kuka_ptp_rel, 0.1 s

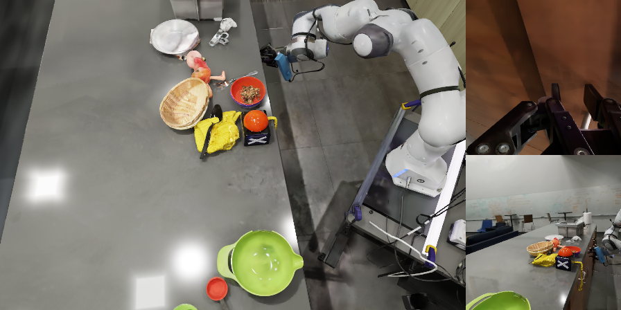R joints -26 66 5 -78 121 147 -59, 773 -244 -112, 86 17 -47, 46 10 88, 28. Camera 281 767 1033, 24 -38 -89, -85 -53 0

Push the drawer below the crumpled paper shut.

PTP_REL {A1 0.22, A2 0.20, A3 0.05, A4 0.38, A5 0.08, A6 0.24, A7 0.08}
GRIP(28.3)
